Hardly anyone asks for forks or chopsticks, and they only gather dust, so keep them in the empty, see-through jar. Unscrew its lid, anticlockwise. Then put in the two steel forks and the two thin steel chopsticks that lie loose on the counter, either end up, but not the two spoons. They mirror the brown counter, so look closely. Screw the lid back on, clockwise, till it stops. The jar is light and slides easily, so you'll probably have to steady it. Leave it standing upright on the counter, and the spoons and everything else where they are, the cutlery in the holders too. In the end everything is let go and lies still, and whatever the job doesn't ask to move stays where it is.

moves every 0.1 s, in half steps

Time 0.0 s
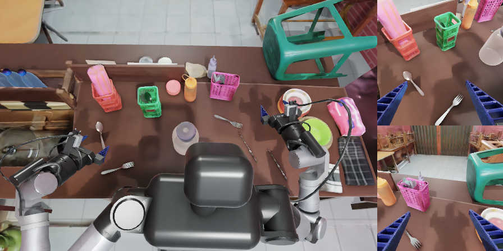C568 R598723367478529593597499523104e614731245 L412724324534559573590502457103e409683211

L504502502e498502502
L512504505500502496500e494510506
L527508510499506492500e489522513
L541512513499510488500e484532521
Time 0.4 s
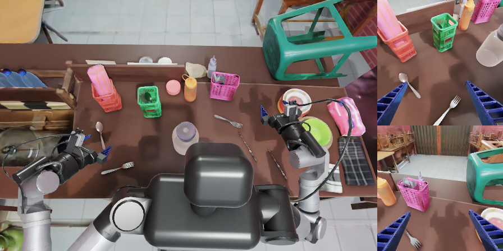C568 R598723367478529593597499523104e614731245 L416726325538558572589498455103e407685213

L554514518499514486500e480542528
L566514521497516484500e477548536
L576514522497520484500e476554546
L586512523497524484500e476556554
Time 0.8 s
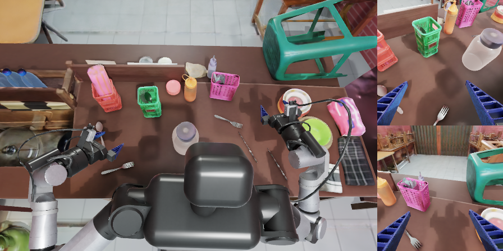C568 R598723367478529593597499523104e614731245 L430729329552555565582487445103e403695221

L594510523495526484500e475556564
L598506520495530488500e478556574
L602504516495532492500e480552582
L601502514494532494500e483546590
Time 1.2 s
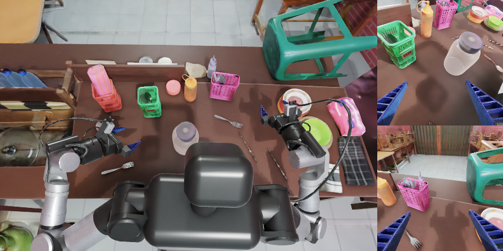C568 R598723367478529593597499523104e614731245 L449731333568553550568478430103e399706236

L599500508492534499500e485538595
L591498505494534504500e490528601
L581498504495532510500e494518601
L572496500495528514500e498510600
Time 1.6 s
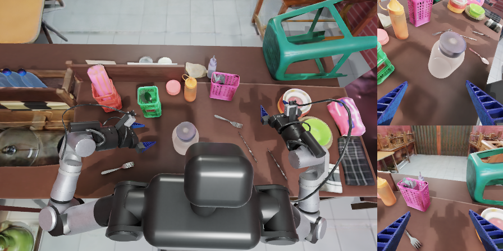C568 R598723367478529593597499523104e614731245 L466731334575559531552477418103e397711256

L564496499497526518500e502500598
L552496500500526520500e504492596
L540496503500522524500e507482592
L529496508502516526500e509476584
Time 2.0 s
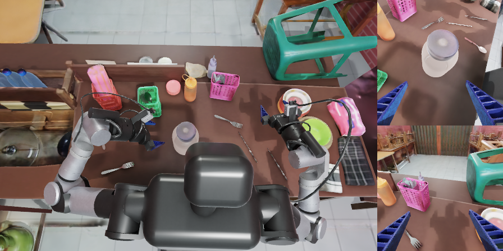C568 R598723367478529593597499523104e614731245 L476730334568571519542483411103e398709275

L521494508504514526500e510472573
L513492509506510526500e511470565
L507492511506508524500e512470555
L503492510506506522500e512470547
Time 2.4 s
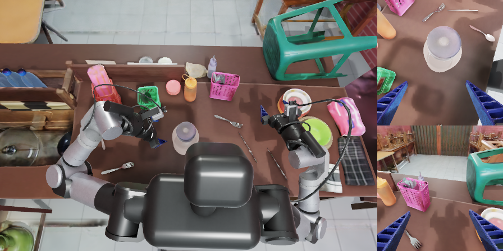C568 R598723367478529593597499523104e614731245 L478729336556581517538493408103e400703287

L499490512505502518500e509472537
L497490510505502516500e508476529
L497494508505502512500e506482522
L498496504502500506500e503490512
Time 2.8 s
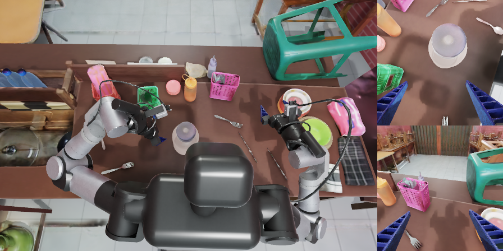C568 R598723367478529593597499523104e614731245 L478728338548585519538499407103e401699293

Le502496504
hold
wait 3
L512502501496496506500
L522504504493490513500
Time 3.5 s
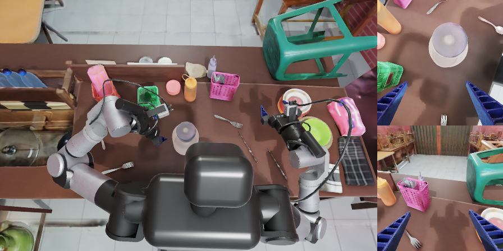C568 R598723367478529593597499523104e614731245 L479728338545587519541499409103e403697296

L530502504493490513500e520450547
L526502504493492511500e517448539
L522502504493492513500
L526502504491490513500
